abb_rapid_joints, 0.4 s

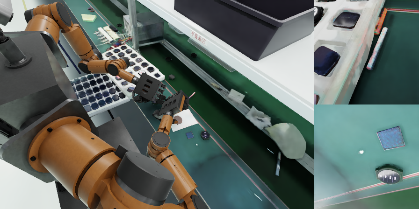R joints 119 -68 24 103 -40 -49 -146, 437 -218 67, 31 -44 -84, -94 -26 -21, 76, tips -95 -68 154, -122 -148 155, -98 -166 152, -38 -91 42, -19 -109 34. L joints -103 -98 -67 94 -20 -29 -123, 396 -18 47, 32 30 -90, 87 -48 15, 53, tips -94 72 150, -111 134 151, -79 144 151, -37 90 42, -18 109 35. Camera 70 -559 823, 32 51 -80, 84 -54 0
T_ROB_R: MoveAbsJ [118.5,-68.3,24.4,103.2,-39.5,-49.1,-145.9], vmax, fine, tool0;
T_ROB_R: g_MoveTo 76.0;
T_ROB_R: Set_thumb [-95.3,-68.5,153.6];
T_ROB_R: Set_index [-121.9,-147.6,154.6];
T_ROB_R: Set_middle [-97.5,-166.4,151.6];
T_ROB_R: Set_ring [-37.6,-90.6,41.9];
T_ROB_R: Set_little [-19.0,-109.0,34.1];
T_ROB_L: MoveAbsJ [-103.4,-98.5,-67.3,94.1,-20.0,-29.1,-122.5], vmax, fine, tool0;
T_ROB_L: g_MoveTo 52.8;
T_ROB_L: Set_thumb [-93.7,72.2,150.4];
T_ROB_L: Set_index [-110.6,133.7,151.3];
T_ROB_L: Set_middle [-79.5,143.9,151.0];
T_ROB_L: Set_ring [-37.1,90.5,42.0];
T_ROB_L: Set_little [-18.5,109.1,34.7];

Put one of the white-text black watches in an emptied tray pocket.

T_ROB_R: g_MoveTo 74.9;
T_ROB_R: Set_thumb [-95.1,-69.1,153.1];
T_ROB_R: Set_index [-122.3,-148.0,154.6];
T_ROB_R: Set_middle [-98.0,-167.0,151.5];
T_ROB_R: Set_ring [-37.5,-90.6,42.3];
T_ROB_R: Set_little [-19.1,-109.1,34.2];
T_ROB_L: MoveAbsJ [-104.3,-98.6,-67.5,96.1,-18.6,-31.7,-123.8], vmax, fine, tool0;
T_ROB_L: g_MoveTo 51.7;
T_ROB_L: Set_thumb [-93.8,71.4,151.1];
T_ROB_L: Set_index [-110.6,133.7,151.4];
T_ROB_L: Set_ring [-37.2,90.7,42.2];
T_ROB_L: Set_little [-18.7,109.4,34.6];
